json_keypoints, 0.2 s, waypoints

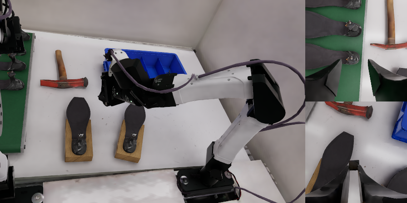R 264 32 139, 75 35 -56, 39 -92 -5, 15. L 389 302 185, 74 -6 -67, 6 -99 15, 46. Camera -267 192 715, 61 -39 -69, -25 -92 30
{"right": {"points": [174.4, -9.9, 206.4, 257.5, 48.1, 139.8, 271.1, 16.0, 138.1]}, "left": {"points": [300.1, 309.0, 266.0, 390.6, 269.7, 190.2, 386.6, 334.6, 180.2]}}

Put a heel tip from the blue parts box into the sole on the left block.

{"right": {"points": [132.4, 9.4, 211.8, 230.5, 58.9, 162.6, 237.1, 40.0, 160.8]}, "left": {"points": [300.2, 309.0, 266.0, 390.8, 269.6, 190.3, 386.7, 334.7, 180.3]}}
